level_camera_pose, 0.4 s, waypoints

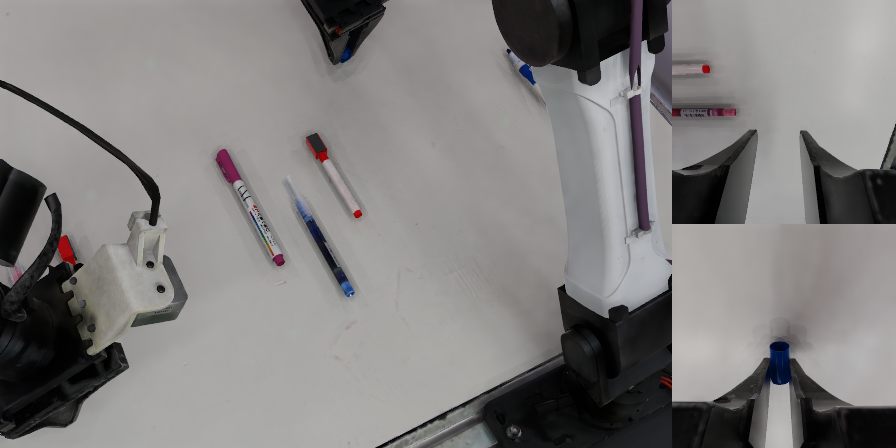R 6 675 633, -19 95 26, 81 0 59, 15. L -215 629 225, 30 94 15, 44 0 -90, 35. Camera 703, 0 86 52, 100 0 0
R501669408481595526581500559015 L446657306530594515544500410035

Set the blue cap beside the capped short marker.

R498657404473594521560500580000 L446657306530594515544500410036
